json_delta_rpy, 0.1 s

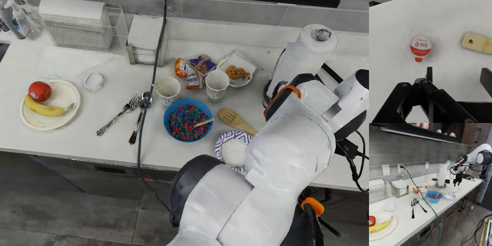R 523 -470 81, 0 0 -100, 36 93 0, 67. Camera 162 -67 915, 45 1 -89, 2 -100 0

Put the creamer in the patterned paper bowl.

{"arm": {"position": {"x": -4.7, "y": -4.5, "z": -3.7}, "rotation": {"roll": 0.0, "pitch": 0.1, "yaw": 0.0}, "grip": 0.64}}
